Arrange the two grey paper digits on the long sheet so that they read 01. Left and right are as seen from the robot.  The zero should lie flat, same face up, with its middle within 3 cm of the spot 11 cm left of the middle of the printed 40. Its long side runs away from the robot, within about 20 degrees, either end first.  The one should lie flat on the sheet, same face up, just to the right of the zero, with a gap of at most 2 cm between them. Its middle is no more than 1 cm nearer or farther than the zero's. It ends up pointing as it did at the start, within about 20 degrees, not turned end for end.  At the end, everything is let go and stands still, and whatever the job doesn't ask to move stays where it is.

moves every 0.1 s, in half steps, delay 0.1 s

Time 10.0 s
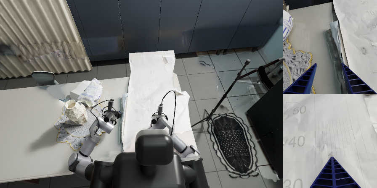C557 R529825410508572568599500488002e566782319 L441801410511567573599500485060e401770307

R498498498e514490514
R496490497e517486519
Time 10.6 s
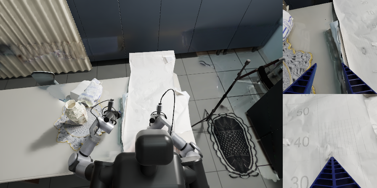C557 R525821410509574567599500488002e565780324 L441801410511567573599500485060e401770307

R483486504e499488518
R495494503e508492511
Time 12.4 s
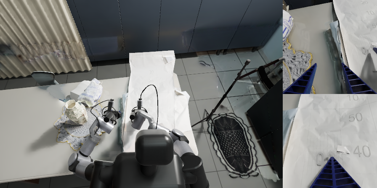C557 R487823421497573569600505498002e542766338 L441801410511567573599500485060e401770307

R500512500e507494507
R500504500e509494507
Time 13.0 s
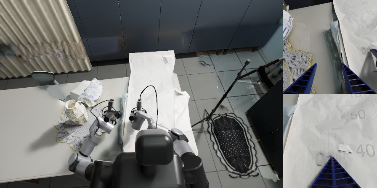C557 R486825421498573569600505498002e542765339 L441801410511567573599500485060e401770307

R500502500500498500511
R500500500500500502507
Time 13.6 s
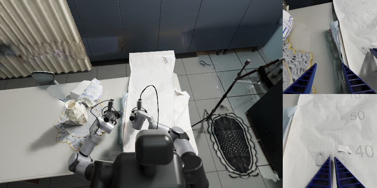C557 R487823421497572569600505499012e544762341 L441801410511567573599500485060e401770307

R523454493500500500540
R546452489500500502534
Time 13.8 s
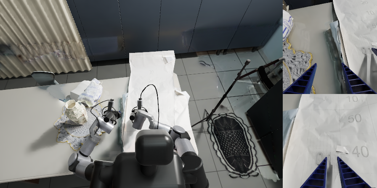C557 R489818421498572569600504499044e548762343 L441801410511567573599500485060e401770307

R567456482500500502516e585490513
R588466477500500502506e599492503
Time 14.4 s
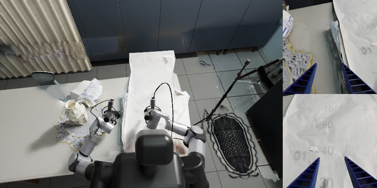C557 R515808415497572570600505499059e574760341 L441801410511567573599500485060e401770307

R537488485
R516496488
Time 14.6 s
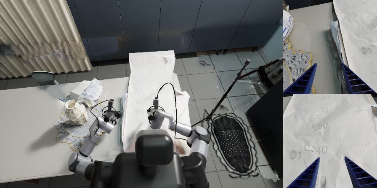C557 R519806414497572570600505499059e578760340 L441801410511567573599500485060e401770307

R505502493
R499504494
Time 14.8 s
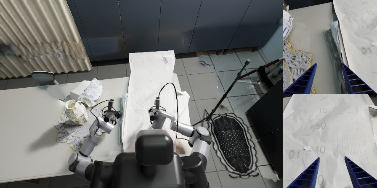C557 R519806414497572570600505499059e579760340 L441801410511567573599500485060e401770307

R499504494
R499504496
R499504496
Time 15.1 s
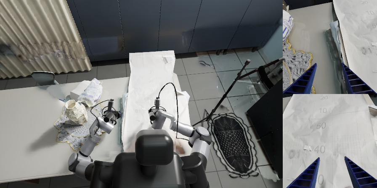C557 R519806414496572569600505499059e579760340 L441801410511567573599500485060e401770307

hold
hold
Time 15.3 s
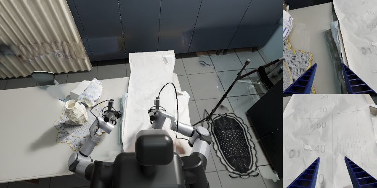C557 R519806413497572569600506499059e579759340 L441801410511567573599500485060e401770307

hold
hold
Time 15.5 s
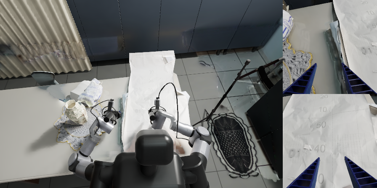C557 R519806413497572569600506499059e579759340 L441801410511567573599500485060e401770307

hold
hold
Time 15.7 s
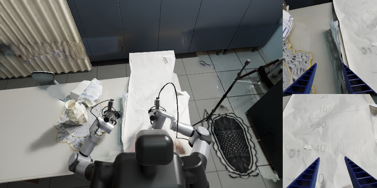C557 R519806413497572569600506499059e579759340 L441801410511567573599500485060e401770307

hold
hold
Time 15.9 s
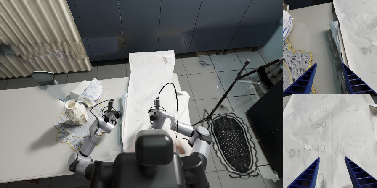C557 R519806413497572569600506499059e579759340 L441801410511567573599500485060e401770307

hold
hold
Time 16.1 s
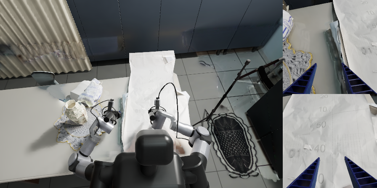C557 R519806413497572569600506499059e579759340 L441801410511567573599500485060e401770307

hold
hold
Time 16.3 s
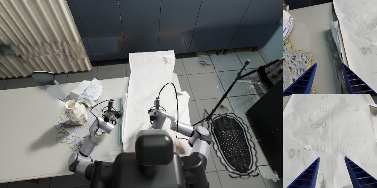C557 R519806413497572569600506499059e579759340 L441801410511567573599500485060e401770307

hold
hold
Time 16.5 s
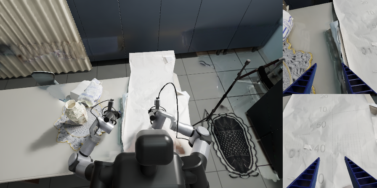C557 R519806413497572569600506499059e579759340 L441801410511567573599500485060e401770307

done
